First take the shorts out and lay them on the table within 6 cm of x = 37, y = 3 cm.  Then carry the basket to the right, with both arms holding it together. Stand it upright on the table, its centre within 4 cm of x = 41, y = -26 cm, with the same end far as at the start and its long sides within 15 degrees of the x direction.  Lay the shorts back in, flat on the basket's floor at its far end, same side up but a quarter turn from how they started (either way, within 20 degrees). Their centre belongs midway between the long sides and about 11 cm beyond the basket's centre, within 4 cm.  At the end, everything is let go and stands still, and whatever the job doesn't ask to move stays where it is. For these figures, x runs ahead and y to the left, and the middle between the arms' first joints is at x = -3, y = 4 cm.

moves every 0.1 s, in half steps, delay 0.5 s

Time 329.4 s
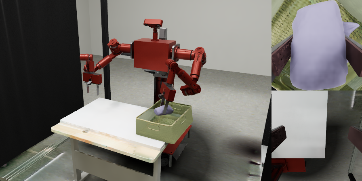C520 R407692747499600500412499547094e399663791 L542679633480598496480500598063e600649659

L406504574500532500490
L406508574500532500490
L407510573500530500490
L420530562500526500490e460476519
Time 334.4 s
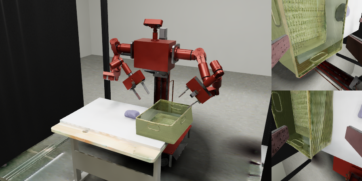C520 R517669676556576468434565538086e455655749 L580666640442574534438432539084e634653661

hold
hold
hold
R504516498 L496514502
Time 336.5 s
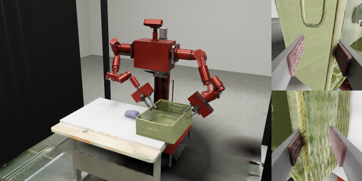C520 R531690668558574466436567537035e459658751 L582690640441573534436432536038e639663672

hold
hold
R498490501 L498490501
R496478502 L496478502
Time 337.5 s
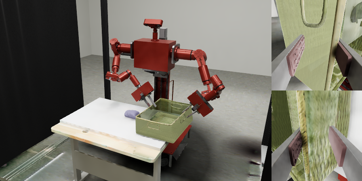C520 R531687669558574466436567537035e458657750 L581687641442574535436432536038e638662670

R408472539 L409470541
R395488546 L398488547
R393494549 L391492550e413516514
R392496548 L389494551e407512517
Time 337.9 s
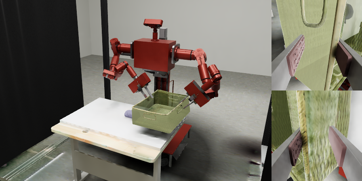C520 R525672671558574466436567538035e454652747 L575672643442574535435432535038e634658665

R390496549 L391494550
R391496550e449522540 L393494549
R391496550e453520540 L391494550
R394496551 L391494550
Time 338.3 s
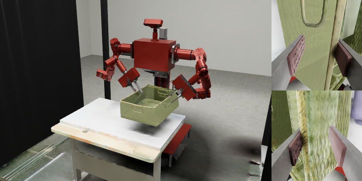C520 R503665682558574466436567538035e439655750 L553665653442574535436432536038e618658664

R395498553 L392496552
R393500554 L395500553
R394504556 L394502556
R394504556 L394502556
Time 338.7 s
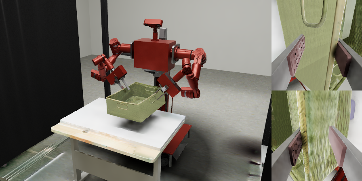C520 R479664693558574466436567538035e425659759 L530664664442574535436432536038e601660668

R395504557 L394502556e458476506
R395504557 L394502556e463470499
R396504556 L395502553
R396504556e458492558 L395502555
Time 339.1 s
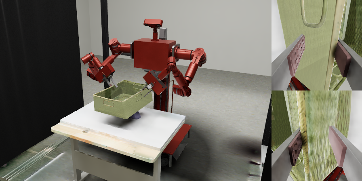C520 R456664704558574466436567538035e413661769 L506664676442574535436432536037e586658674

R403516553497500499490 L403514551
R413526550 L411524546e468464503
R431546541 L430546539e487474489
R445564533 L443562530
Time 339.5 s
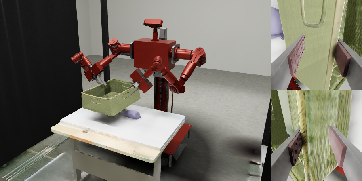C520 R436665715558574466436567539035e402660780 L486665686442574535436433537037e576654676

R460572528 L457570525
R469572523 L467570519e496498502
R481558515 L477558512e500500500
R489544510 L485542506
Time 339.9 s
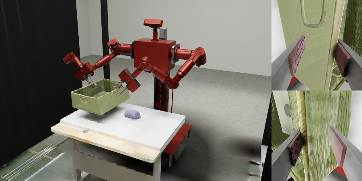C520 R413669728558574465437567538035e394659795 L463670699442574534436433537037e565647681

R496528505 L493526504
R499516503 L496514502
R501506502500500500532 L497506499500502500530
R501502502500500500532 L497500499500502500530
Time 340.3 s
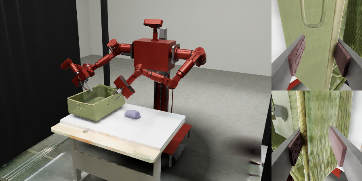C520 R405684733558574465437567538035e394662805 L455685704442574534436433537037e564647682

R500500500498498501524 L500498500500500500522
hold
hold
hold
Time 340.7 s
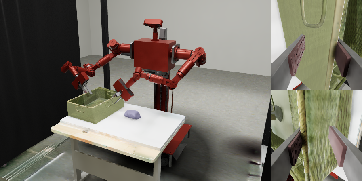C520 R403689734558574465437568538039e394663807 L453690705442574534437433538040e564648683

hold
hold
hold
hold
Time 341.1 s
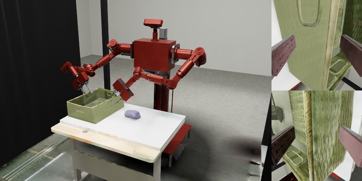C520 R403689733558573465437568538066e394663808 L453689705442573535437432538066e564647683

hold
R497486504 L502490499
R494474505 L504480495
R488450504501498502508 L511460492
R483430502501498502508 L517446489
R497424481497492506513 L532440479
R513426460494484510511 L543438471
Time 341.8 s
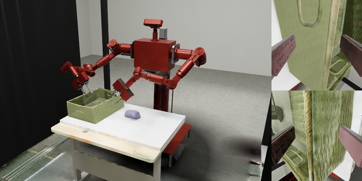C520 R404689733558573465437568537066e394662807 L453689705442573535437432537066e564647682

R541448440490472515511 L560450460
R564466428488464520508 L572460451
R584484431486460525500 L580472445e564500446
R598500437484456526500 L583482443e572504449
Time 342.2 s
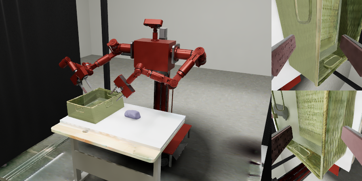C520 R402677734558574466435567536078e391658802 L456680703442573535437432538066e565645679

R602506440484454526500 L587490441
R604508439484452526500 L589498442
R605508438485452528500 L588500445
R604508439485454528500e571484416 L590502444
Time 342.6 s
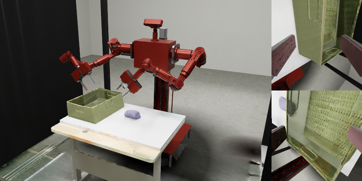C520 R412667721555579473421560515093e392652785 L470669695442573535437432538066e574644670

R604508439484454526500e578484421 L590502444
R604508441484454526500 L590502444e573514489
R604512444486456525500 L590502444e571512494
R600518445488460524500 L589502446
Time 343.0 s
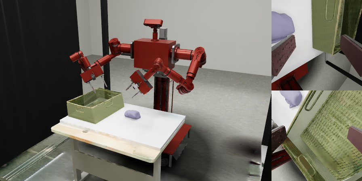C520 R434669708546587481412542479093e401650768 L488667682442573535437432538066e590645661

R596534454490468519500e588500461 L590500444
R591546463492474515500e587514477 L590500444
R587552472493480513500 L580502449
R578552477494484510500 L570502457
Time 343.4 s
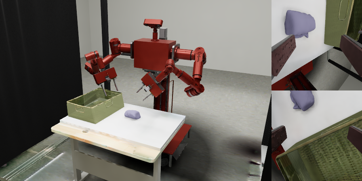C520 R456671695533593485419520445093e416646753 L508667670442573535437432538066e607647657

R553538486497488506500 L550500470
R533524490497492504500 L531500482
R518512495e523508501 L514500493
R504502500e516506501
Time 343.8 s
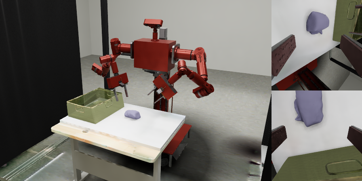C520 R476679685523596484432504427093e432645745 L527667658442573535437432538066e622647655

hold
hold
hold
R503516501
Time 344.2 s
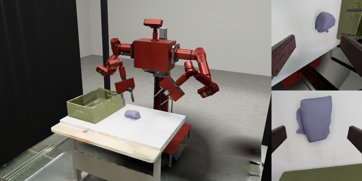C520 R486686682520596483438499421093e440646744 L536667653442574535437432538066e630646655

R505534502
R510554497500498500500
R513568495
R514566493
R513562491
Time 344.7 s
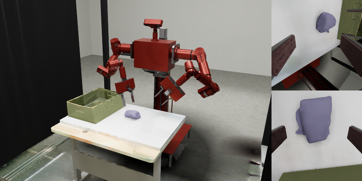C520 R486687682520596483438499421093e442648744 L537667652442574535437432538066e630646655

R509544495
R505524497
R504510498500500500460e513506504
R502502499500500500460e511504503
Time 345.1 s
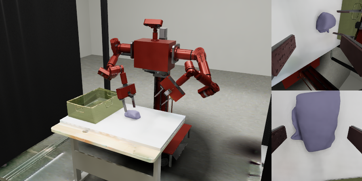C520 R488699681520596483439499421093e443652747 L537667652442574535437432538066e630646655

R500502500500500500460
R500500500500500500460
R500500500500500500460
R500500500500500500460
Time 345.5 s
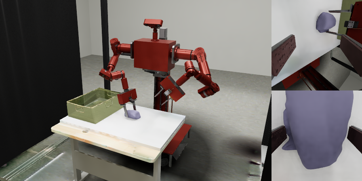C520 R490707680520596483439499421085e445655749 L537667652442574535437432538066e630646655

hold
hold
hold
hold
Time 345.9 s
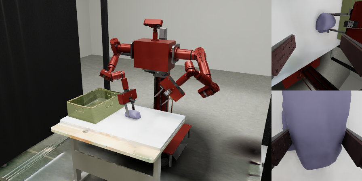C520 R490707680520596483439499421064e446655749 L537667652442574535437432538066e630646655

R496488502
R495474503
R483448507
R472424510
R454410515
R442402519
R429406519498502501490
R423412517
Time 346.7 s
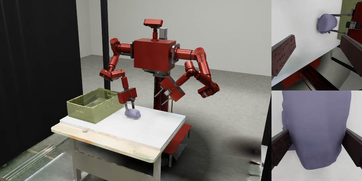C520 R490703681520597484439499420064e445654748 L537667652442574535437432538066e630646655

R409434511496504502490e461478498
R397452506496506502490e458488506
R386470501496506502490
R379480498495506503490
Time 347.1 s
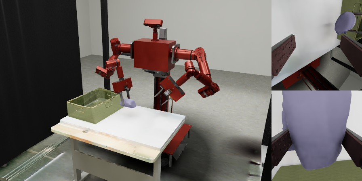C520 R479684685520597483439499421064e438648745 L537667652442574535437432538066e630646655

R375492493495508503490
R375500491495508503490
R378506487496508502490e458498524
R380512486496506502490e465496520
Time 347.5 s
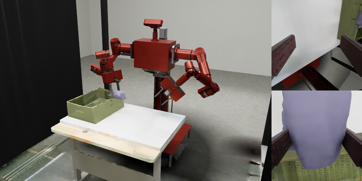C520 R459671687519596481437497422064e428644746 L537667652442574535437432538066e630646655

R400532489496506502490
R418552491496506502490
R443578494
R461598495
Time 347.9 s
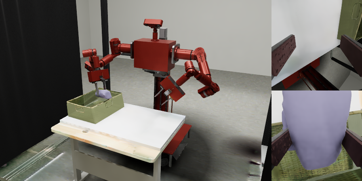C520 R432669685516596476434492425064e414642751 L537667652442574535437432538066e630646655

R473602496
R478598498e519540519
R487578498e520532512
R492560497
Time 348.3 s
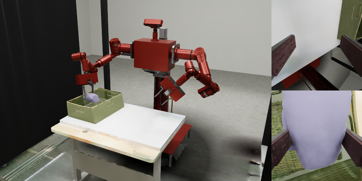C520 R412678683513595473431489428064e408644756 L537667652442574535437432538066e630646655

R496538497
R499522498
R499508498500500500519
R500502500500500500519
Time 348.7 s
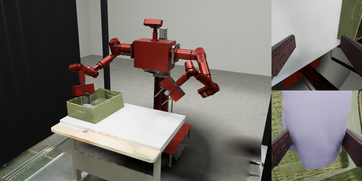C520 R406699682513595473431489428064e409652762 L537667652442574535437432538066e630646655

R500500500500500500513
hold
hold
hold
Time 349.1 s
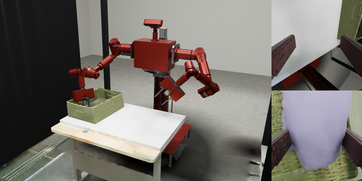C520 R405706681513595473431489429064e411654763 L537667652442574535437432538066e630646655

hold
hold
hold
hold
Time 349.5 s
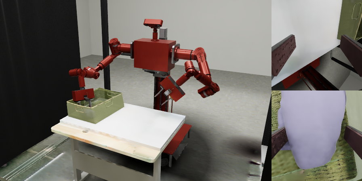C520 R405706681513595472431489429082e411654763 L537667652442574535437432538066e630646655

R497488504
R497476506
R493452513
R490430519
R485410524500500500505
R483398527500500500505
R480396526498500501507
R482400525498500501505
R487428518e497468481
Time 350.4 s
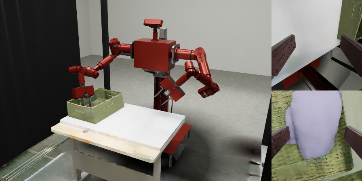C520 R405699683513595473431490428082e409652762 L537667652442574535437432538066e630646655

R491454509e505480484
R496480505
R498494501
hold
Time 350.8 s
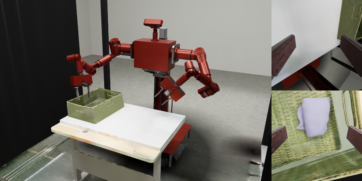C520 R401677689513595473431489428091e404645761 L537667652442574535437432538066e630646655

hold
hold
hold
hold
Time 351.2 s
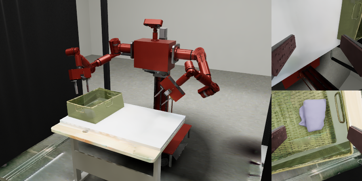C520 R399669691513595472431489429092e403640759 L537667652442574535437432538066e630646655

hold
hold
hold
hold
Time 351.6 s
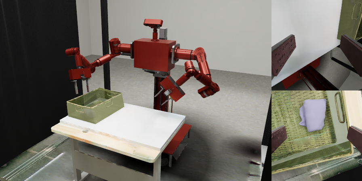C520 R399669691513595472431489428092e403640759 L537667652442574535437432538066e630646655

hold
hold
hold
hold
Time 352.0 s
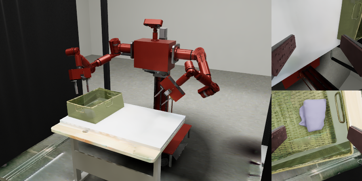C520 R399669691513595472431489428092e403640759 L537667652442574535437432538066e630646655

done
